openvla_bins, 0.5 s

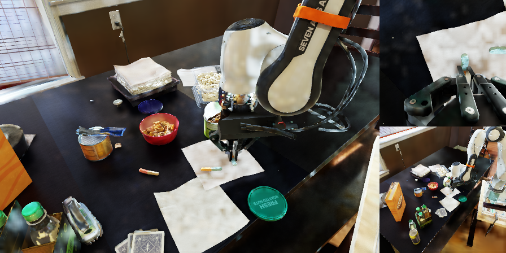R 116 79 675, 4 79 61, -100 8 -4, 9. Camera 493, -4 -79 -61

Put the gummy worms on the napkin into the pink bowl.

91 80 118 127 100 105 0
